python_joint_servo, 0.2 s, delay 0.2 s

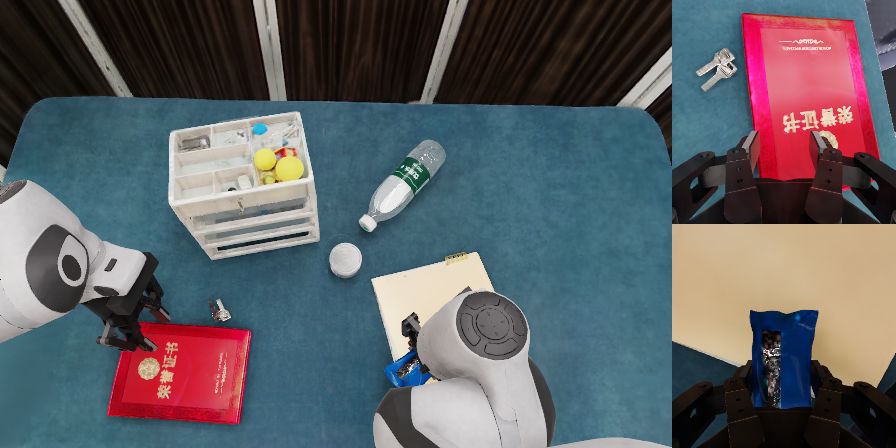R joints 12 -5 -1 -170 1 164 18, 317 -186 70, -1 0 -100, -79 -61 0, 49. L joints 33 15 -22 -142 -10 132 73, 370 269 55, -35 -30 -89, -93 21 29, 45. Camera 246 -29 857, 36 -1 -93, -1 -100 1
right.servo_j([0.209, -0.093, -0.017, -2.959, 0.012, 2.857, 0.321])
right.gripper.move(0.049)
left.servo_j([0.568, 0.258, -0.390, -2.478, -0.182, 2.298, 1.276])
left.gripper.move(0.045)

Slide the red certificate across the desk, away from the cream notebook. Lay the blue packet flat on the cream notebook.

right.servo_j([0.113, -0.031, -0.134, -2.950, -0.028, 2.918, 0.116])
left.servo_j([0.568, 0.258, -0.390, -2.478, -0.184, 2.298, 1.276])
